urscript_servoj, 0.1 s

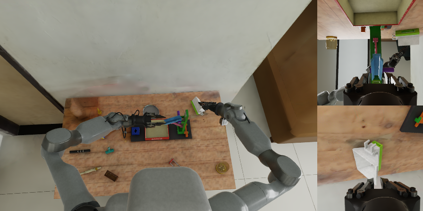R joints -7 24 -45 77 -89 27 8, 645 -320 87, 62 40 -68, -27 92 29, 19. L joints 162 56 -88 -75 100 34 -40, 491 -70 177, 1 -99 -16, 100 1 0, 37. Camera 48 -18 1272, 44 -2 -90, -4 -100 0
servoj([-0.1138, 0.4227, -0.7940, 1.3463, -1.5592, 0.4640, 0.1414]) # right
rq_move(202) # right
servoj([2.8213, 0.9782, -1.5349, -1.3056, 1.7438, 0.5919, -0.7065]) # left
rq_move(148) # left

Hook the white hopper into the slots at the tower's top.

servoj([-0.1288, 0.4681, -0.8051, 1.2970, -1.5699, 0.4398, 0.1558]) # right
rq_move(151) # left
